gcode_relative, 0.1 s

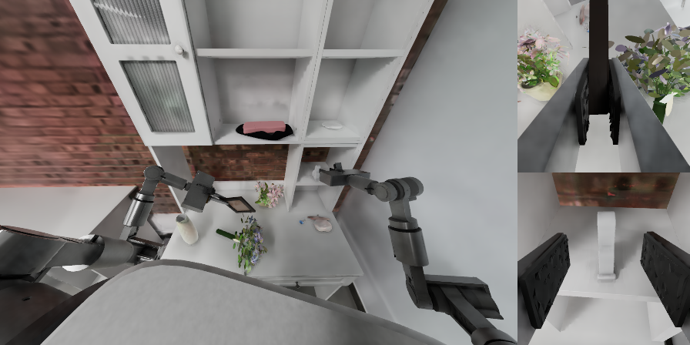R 713 -172 367, 85 32 -42, 35 -94 0, 47. L 469 280 279, 26 -77 -58, -96 -12 -27, 9. Base. Head 14 37. Camera 54 14 803, 77 20 -60, 25 -97 0

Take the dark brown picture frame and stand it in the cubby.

T1 G91 G1 X0.0 Y0.0 Z0.0 A0.0 B0.0 C0.0 S46.9
T2 G91 G1 X-13.5 Y-22.2 Z11.9 A-1.9 B-1.4 C-4.6 S0.0
